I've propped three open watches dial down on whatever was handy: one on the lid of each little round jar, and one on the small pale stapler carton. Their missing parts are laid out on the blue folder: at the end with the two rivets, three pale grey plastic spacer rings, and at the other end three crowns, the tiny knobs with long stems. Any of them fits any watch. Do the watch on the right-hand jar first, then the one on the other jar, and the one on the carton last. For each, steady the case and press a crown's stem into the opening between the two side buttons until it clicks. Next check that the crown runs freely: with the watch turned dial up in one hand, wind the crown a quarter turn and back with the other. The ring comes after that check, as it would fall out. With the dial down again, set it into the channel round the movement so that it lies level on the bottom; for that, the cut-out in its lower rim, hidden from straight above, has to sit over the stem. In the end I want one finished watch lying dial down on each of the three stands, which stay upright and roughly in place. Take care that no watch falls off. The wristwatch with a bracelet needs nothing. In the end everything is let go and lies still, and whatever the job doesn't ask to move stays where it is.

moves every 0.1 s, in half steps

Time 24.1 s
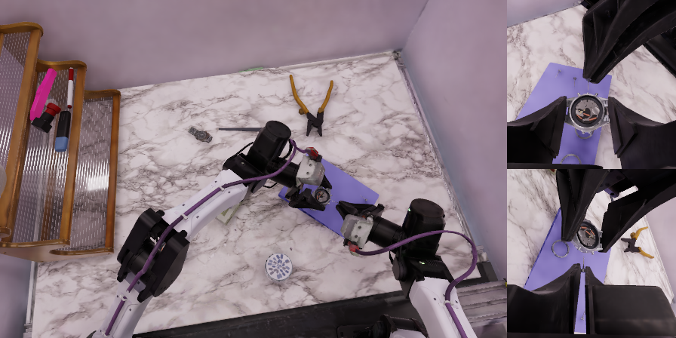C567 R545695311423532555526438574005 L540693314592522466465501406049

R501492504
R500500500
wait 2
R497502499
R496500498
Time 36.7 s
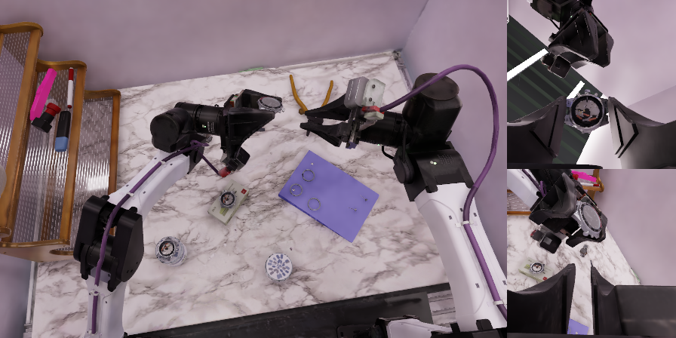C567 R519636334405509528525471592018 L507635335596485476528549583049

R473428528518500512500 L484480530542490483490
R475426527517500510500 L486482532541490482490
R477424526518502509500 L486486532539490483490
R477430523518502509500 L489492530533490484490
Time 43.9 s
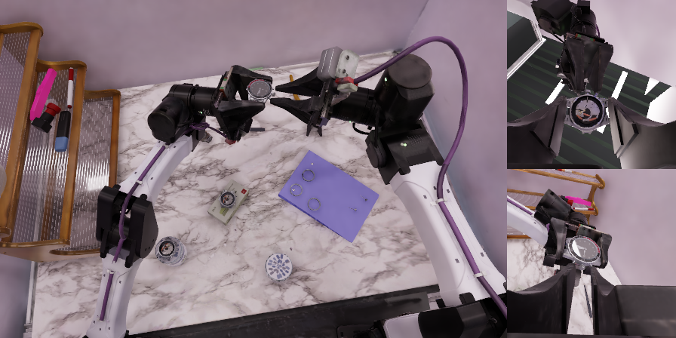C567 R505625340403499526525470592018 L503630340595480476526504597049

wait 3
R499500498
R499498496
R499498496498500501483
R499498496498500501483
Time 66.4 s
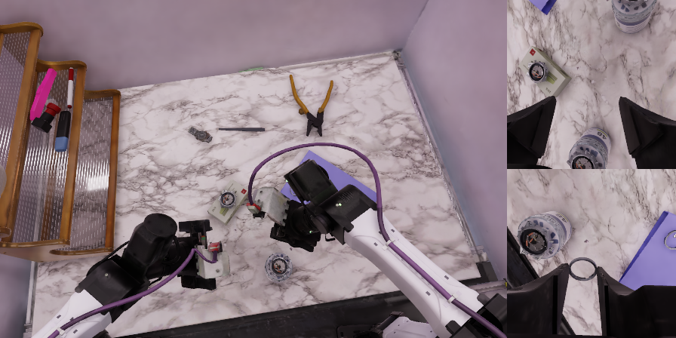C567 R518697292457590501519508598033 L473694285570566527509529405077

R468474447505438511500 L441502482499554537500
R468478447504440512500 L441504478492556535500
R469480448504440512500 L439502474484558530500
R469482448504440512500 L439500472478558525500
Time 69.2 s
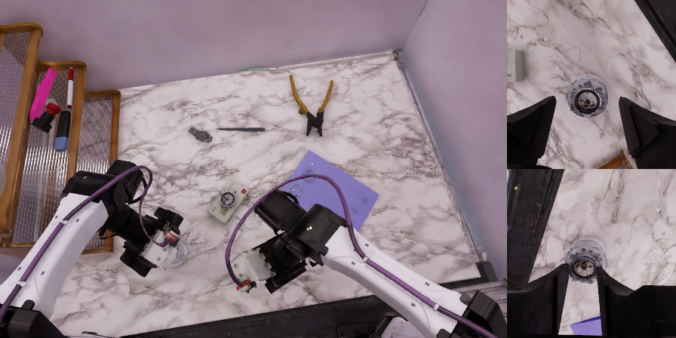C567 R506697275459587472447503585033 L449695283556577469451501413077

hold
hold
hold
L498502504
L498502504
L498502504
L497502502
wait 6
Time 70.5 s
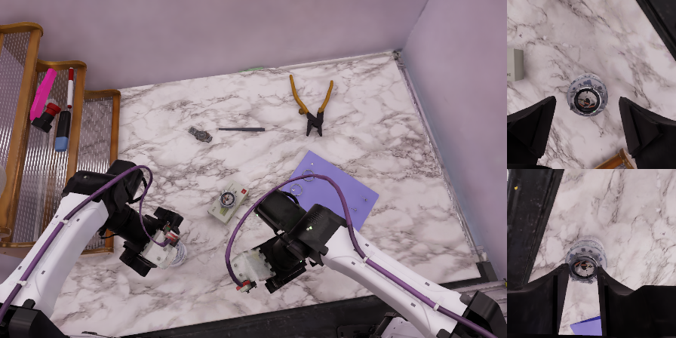C567 R506697275459587472447503585033 L448696283555577469450500413077

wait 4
R501500502
R502502503
R505506504
R505508504
R507512503
R508516502
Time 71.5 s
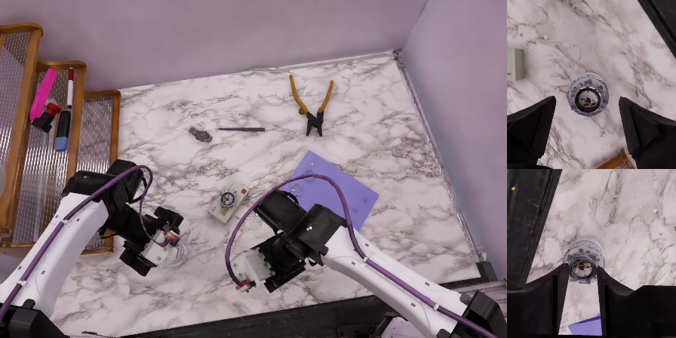C567 R506697275458586472447501585033 L448696283555578469450501413077

R511520502499502498500
R514524500
R518524497
R518524495
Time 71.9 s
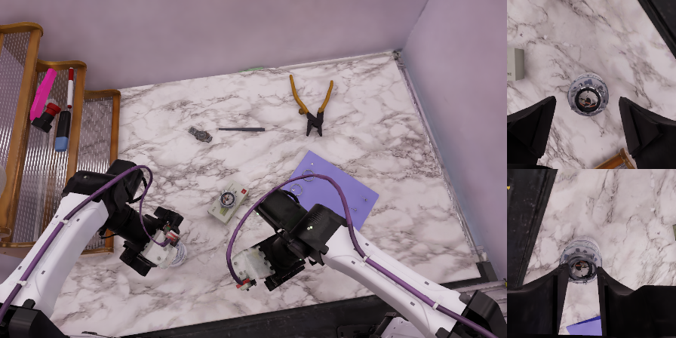C567 R506698276457586473448500585033 L448696283555578469450501413077

R515520494
R515518494
R514516493
R514516493
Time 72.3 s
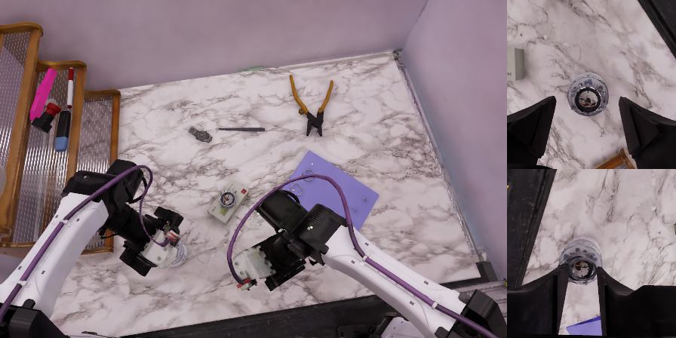C567 R506698276457586473448500585033 L448696283555578469450501413077

R513514494
R508508497
R503502498
hold
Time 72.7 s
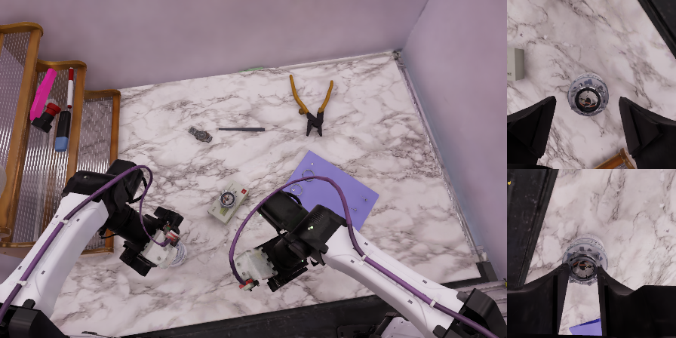C567 R508700276458587472448502585033 L448696283555578469450501413077

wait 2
R500500500
hold
R503502501
R503504501
R504504502
R503504505
R503502505
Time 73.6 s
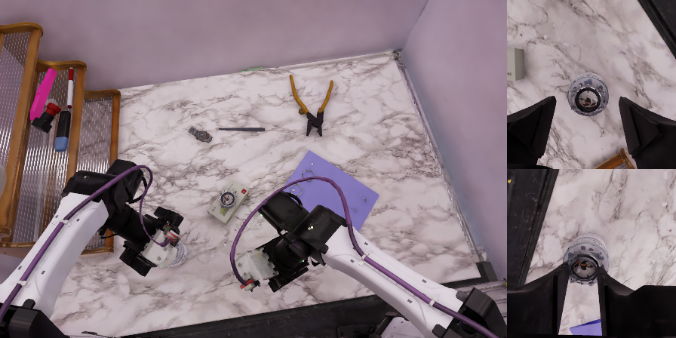C567 R508701275459587472448503585033 L448696283555578469450501413077

R501502504
hold
hold
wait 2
R501500502500500500514
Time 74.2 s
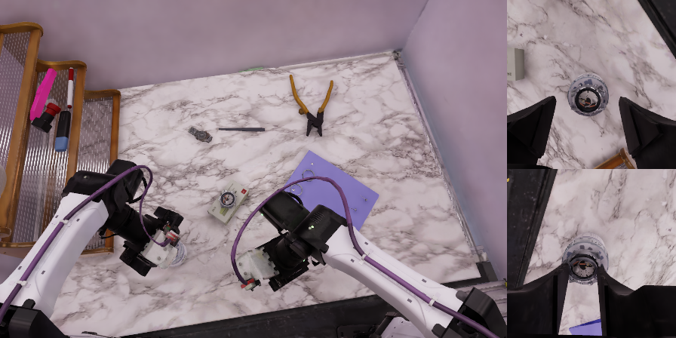C567 R508701276459587472448502585034 L448696283555578469450501413077

R500500500500500500509
R500500500500500500506
hold
hold
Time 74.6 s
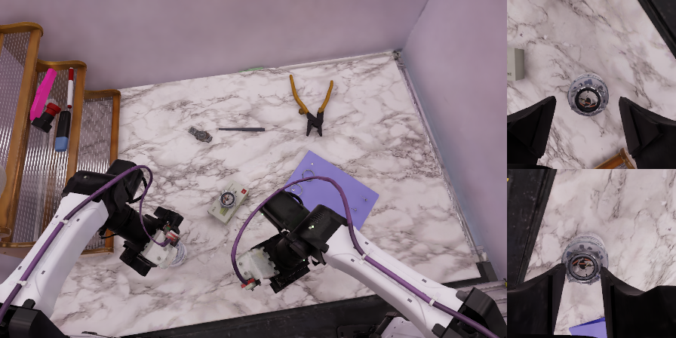C567 R508701276459587472448502585042 L448696283555578469450501413077

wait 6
R500492500 L502500499
R500484500 L503502498
R503466505499502503500 L505508497
R508448509499504503500 L508512497
R526444531501516512487 L509518496
R541448549501526519487 L510522493
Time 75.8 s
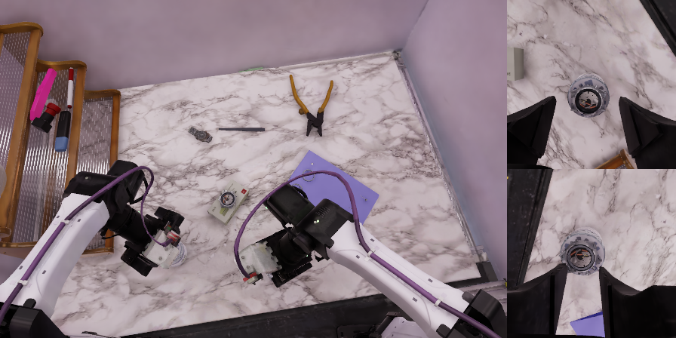C567 R511698280456586475452501588034 L449697283555578469451500413077

R557464558500532524490 L510522493
R562480554499532527500 L508520494
R548494535497522524500 L508516497
R543500538500522524500 L508514497
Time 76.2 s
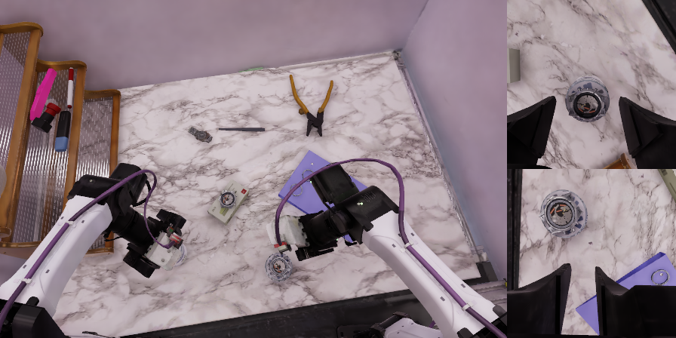C567 R522696288445582484470498595028 L449699283555578469451500413077

R541498545502522528500 L508514497
R538498544504522527500 L507514495
R544502550507524527500 L507514495
R543504548507524527500 L507516495
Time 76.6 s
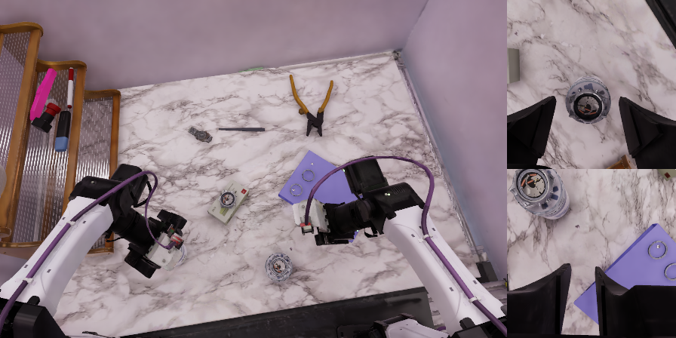C567 R532698296435576495487496599028 L449700283555578470451501413077

R542506546507522527500 L507516495
R547510550505524528500 L507514495
R546516549505522528500 L507514495
R546526546502522528500 L507514495
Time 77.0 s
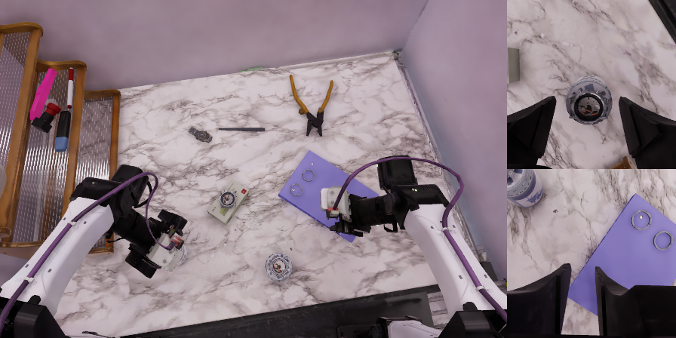C567 R542701304428569507504493600028 L449701283555578471451502413077

R550532544500522529500 L505514494
R551532542502522530500 L505512494
R551532542502522530500 L505512494
R547530536503520529500 L505510494
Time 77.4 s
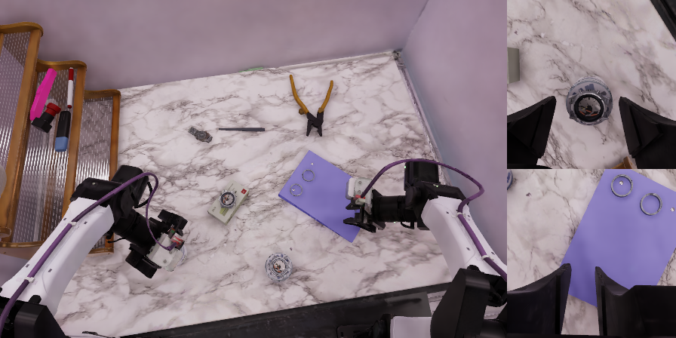C567 R553708310423561518519496598028 L449702283555578471451502413077

R535526529504516527500 L504510492
R526520523504512524500 L505510494
R518516519505510521500 L504508495
R514512517504508519500 L503504498
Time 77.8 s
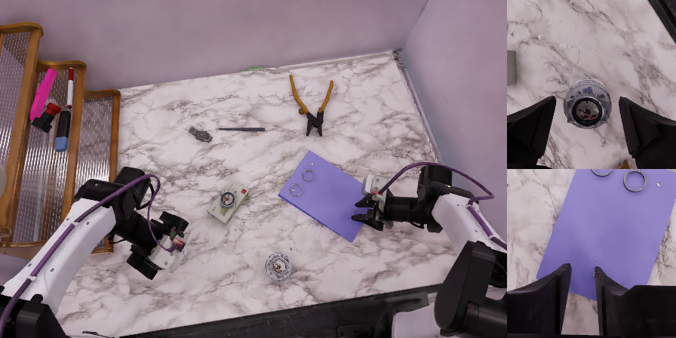C567 R559712313421556524527497596028 L450703282555578470450501413077

R511508512503508515500
R507506510503506515500
R506504508502506513500
R505506507500504514500
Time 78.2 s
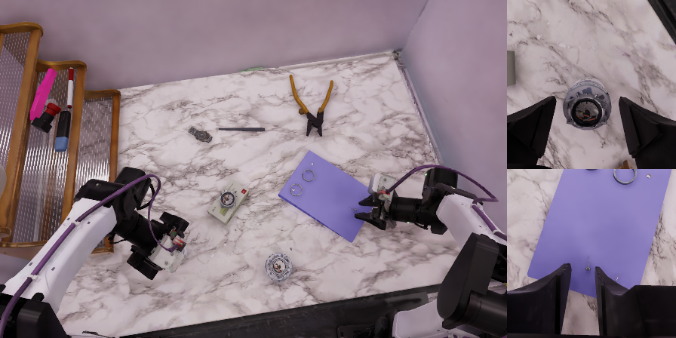C567 R562714314420552529531497595028 L450703282555578469450501413077

R506508505499504513500
R505506507499504513500
R502500506501504512500
R497496507502502511500
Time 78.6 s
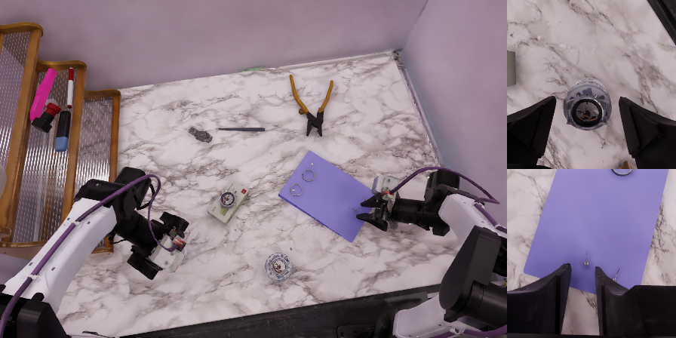C567 R564716314419551530533498594028 L450703282555578469450501413077

R495494506501502509500
R492494503500500510500
R492494503500500510500
R493494500500500510500
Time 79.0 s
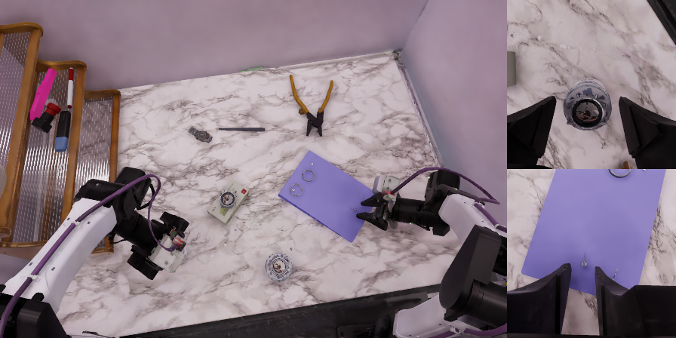C567 R564716315418549530533497594028 L450703282555578469451501413077

R495494503500502507500
R497494502
R498494501
hold
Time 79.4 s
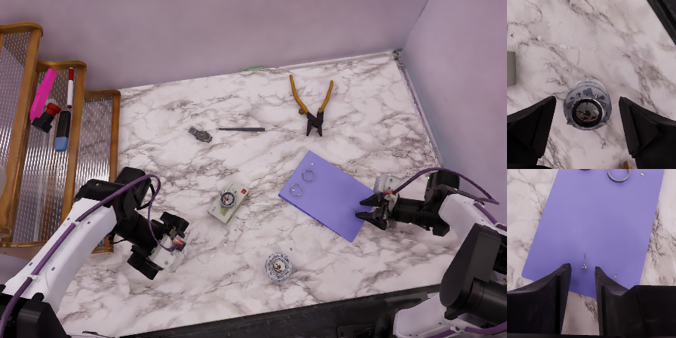C567 R563715315417547531534498594028 L450703282555578469451501413077

hold
hold
hold
L500500500500502500460
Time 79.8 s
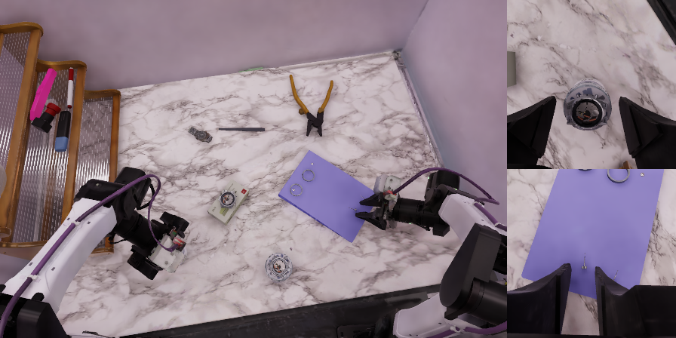C567 R563715315417547531534498594028 L450703282555578469451501413072

L500500500500502500460
L500500500500502500460
L500500500500502500460
L498500501500502500460
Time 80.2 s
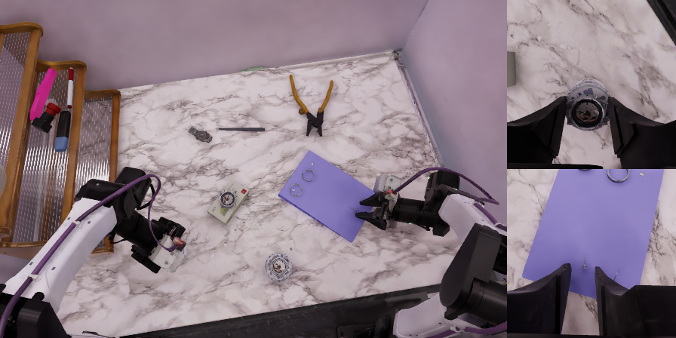C567 R563715315417547531534498594028 L450703282555577469451501413049

L500500500500500500460
R497500502500500500492 L498498501
R494502502500500500492 L498496501
R491506504502500499494 L498494504500488500490
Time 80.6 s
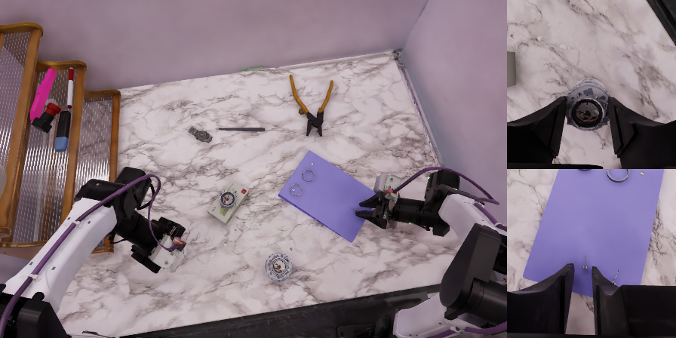C567 R563715315417547531535500594021 L450703282555577469450501413049

R489510505502502499500 L497492507500476500490
R491514504 L500492510502462499490
R488516501 L499492513503450501490
R488514501 L499494516504442499490
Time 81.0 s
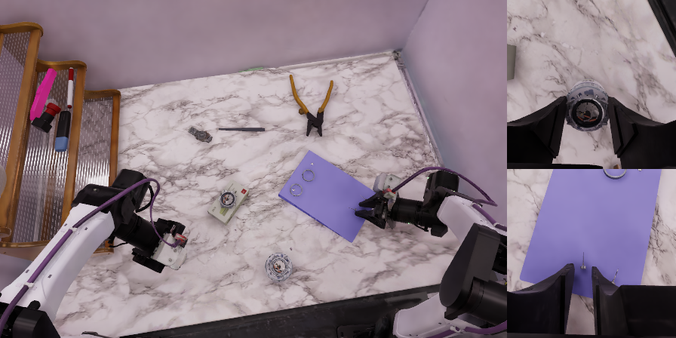C567 R563717316418547533537500593021 L450703282558577475462498407049

R490516500 L498494521504436499490
R489516498 L501492526508434497490
R489514495 L500492529508434497490
R489514495 L502494530508434497490
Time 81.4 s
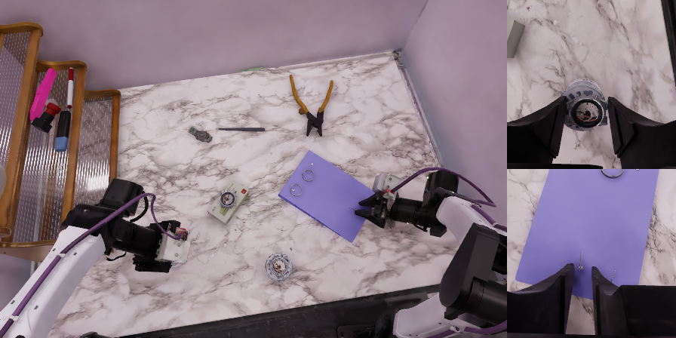C567 R563717316418547534537498593021 L450703282562578491489497401049

R488514494 L501492536508434497490
R488514494 L500494539509434499490
R487512492 L496494539510432500490
R490512492 L496494539511434502490
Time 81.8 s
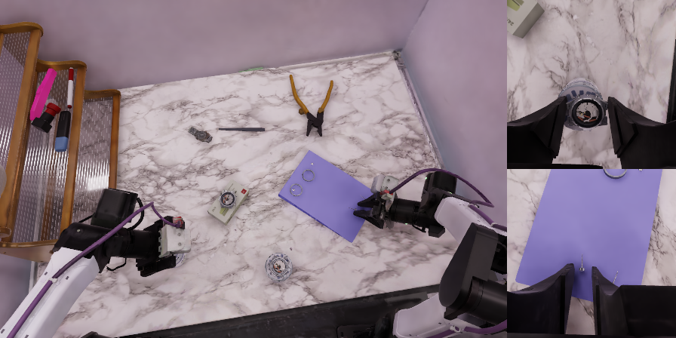C567 R562718316418547533537498593021 L451703283563577505514495401049

R495508496 L496494539511434502490
R499506498 L494496541511440502490
R500504500 L493498539511446502490
L493500536513460501490
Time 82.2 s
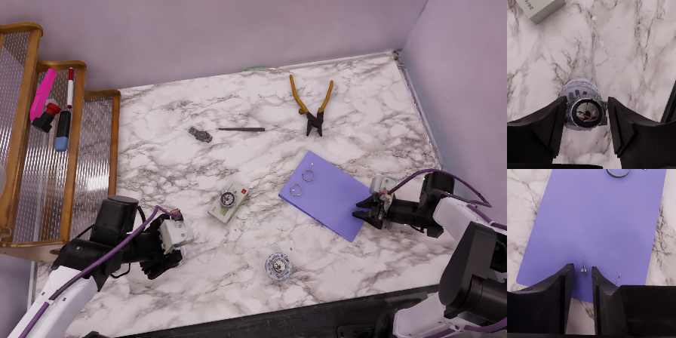C567 R562719316418547532536499593021 L451703285559578521540495408049

L491502533514472503490
L492502530512482504490
L491502526512486504490
L492502523512490504490
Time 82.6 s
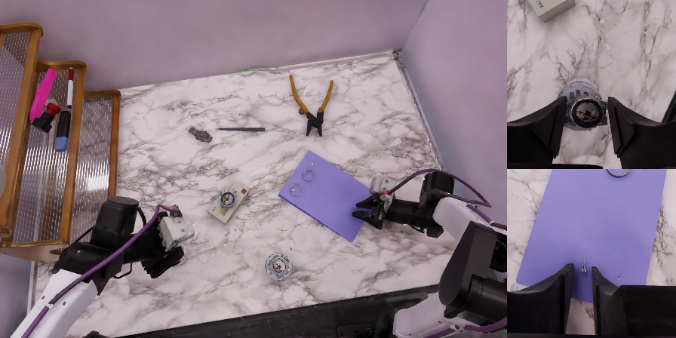C567 R562719316418547532536499593021 L451703286558578525546495411049

L492502523512490504490
L490502521512492504490
L491502518511494505490
L492502513508496504490
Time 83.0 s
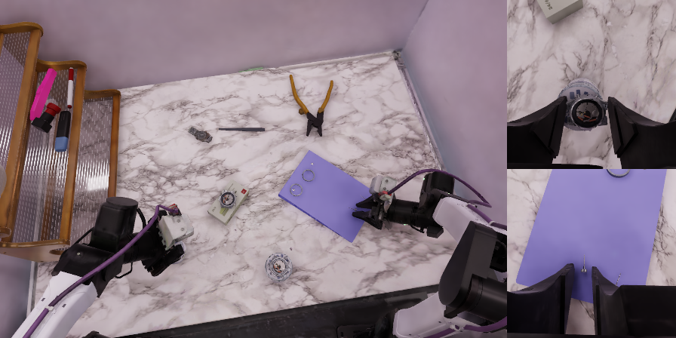C567 R562719316418547532536499593021 L450703288556577530548499412049

L494502509505496504490
L498500504
L497500499
L499500498
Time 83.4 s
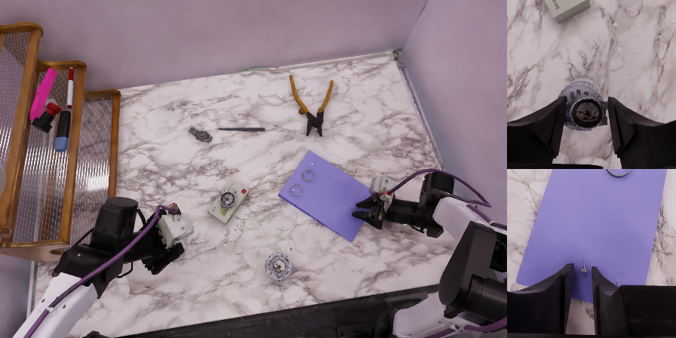C567 R562719316418547532536499593021 L450703289555577532549501413049

hold
hold
L501500497499502498536
L501500497499502498536
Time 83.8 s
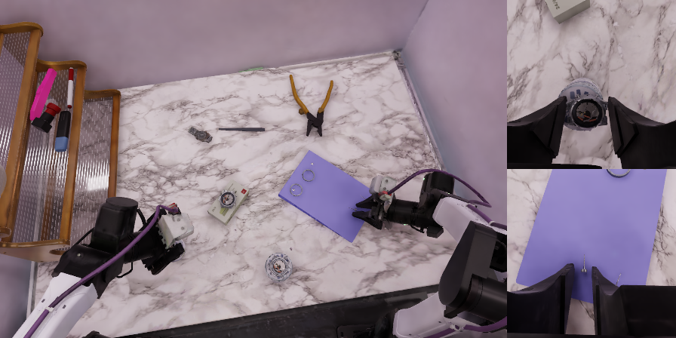C567 R562719316418547532536499593021 L450703289555577532549501413050

L501500497499502498534
hold
hold
L503498498
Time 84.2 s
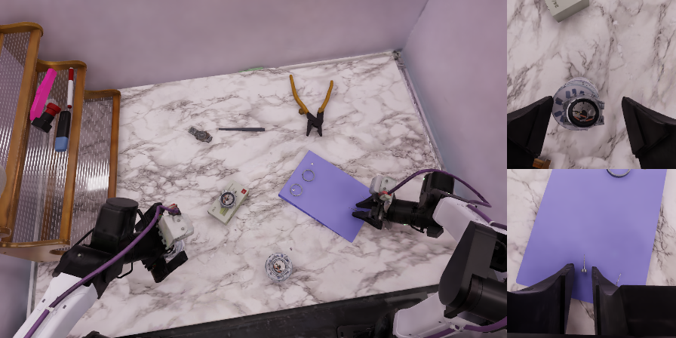C567 R562719316418547532536499593021 L450704289555578532549501413084

L503498498
L504494499
L504490499
L503484501503500493500
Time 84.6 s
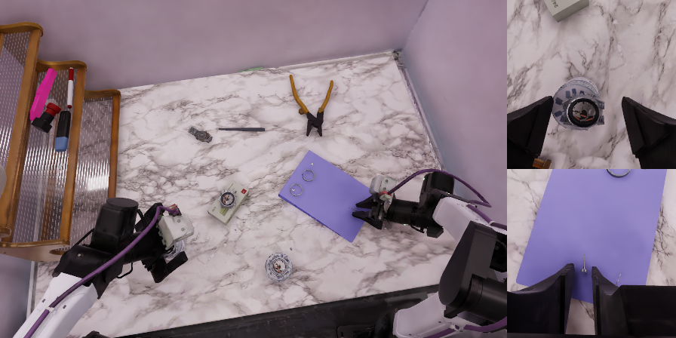C567 R562719316418547532536499593021 L450704289554578532549501413084

L502478499504500488500
L500476500512498475500
L501476502519500465500
L504482502525502456500
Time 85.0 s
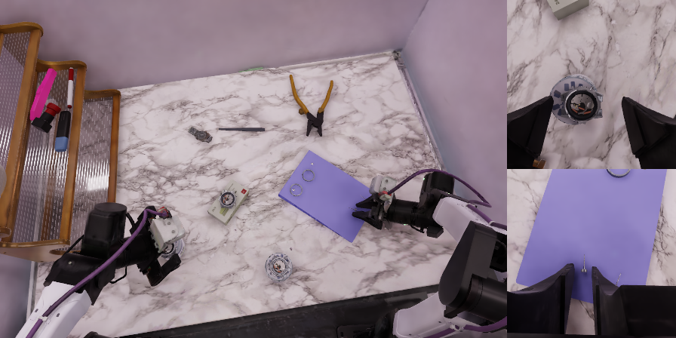C567 R562719316418547532536499593021 L448703287560572535551499414084

L510476510532504451500
L514476513535506449500
L514476513535506449500
L512476511535506449500
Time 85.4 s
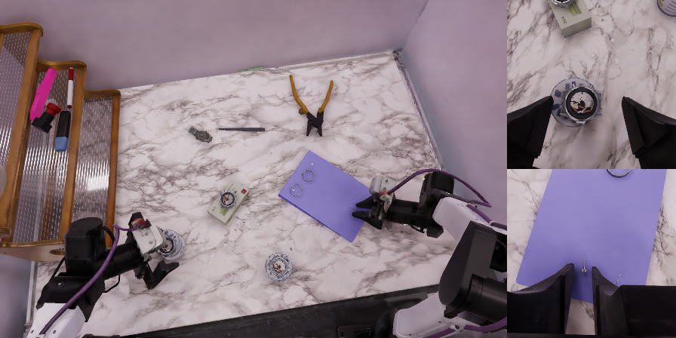C567 R562719316418547532536499593021 L447702287573551544552500415084

L511476509534506450500
L512476506528506456500
L511478505524506461500
L509480503517506471500
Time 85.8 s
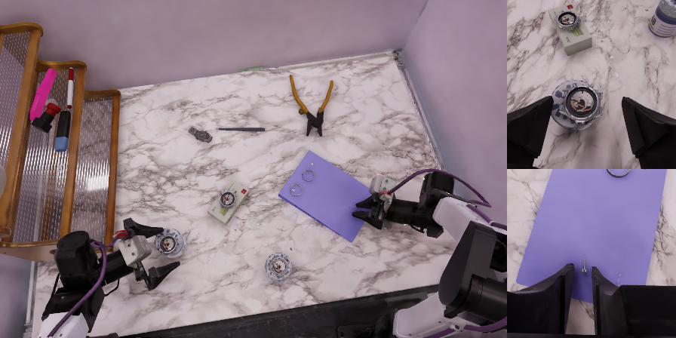C567 R562719316418547532536499593021 L447702288582530549551501414084

L507484503512506479500
L507490503508504487500
L505494504506502491500
L504496502505502494500
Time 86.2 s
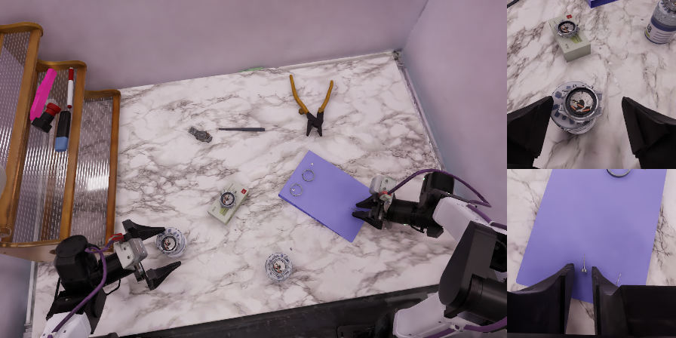C567 R562719316418547532536499593021 L448702288584524549550501414084

L502496503504502495500
hold
hold
hold
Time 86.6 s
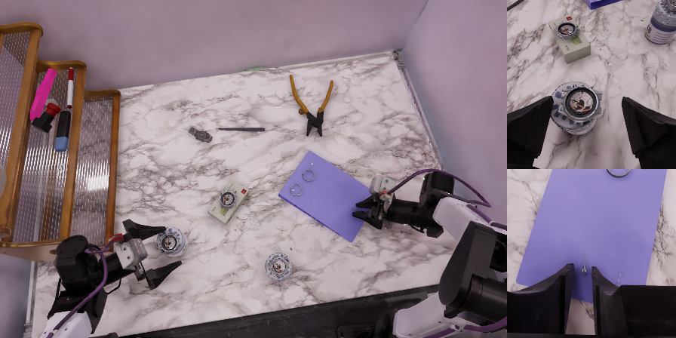C567 R562719316418547532536499593021 L448702288584523549550502413084

hold
hold
hold
hold
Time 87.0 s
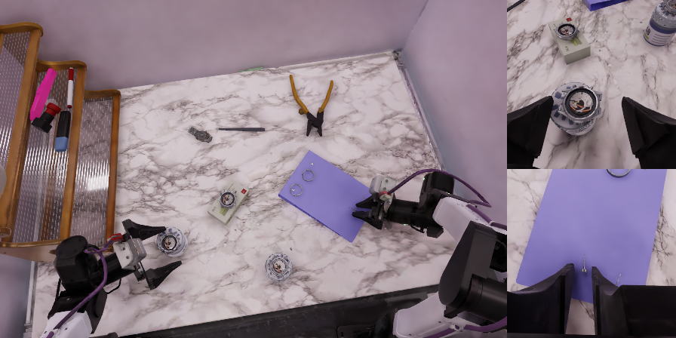C567 R562719316418547532536499593021 L448701288584522549550501413084

hold
hold
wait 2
L501500502
L504500502500502500500
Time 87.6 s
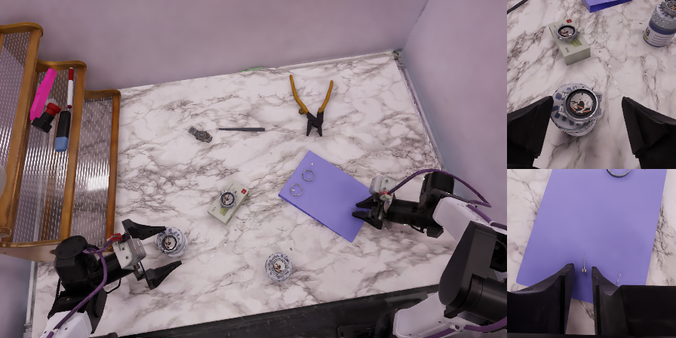C567 R562719316418547532536499593021 L448701288585522549550501413084

L505498507500506500500
L507496510500508500500
L509492513500510500500
L509494516500510500500
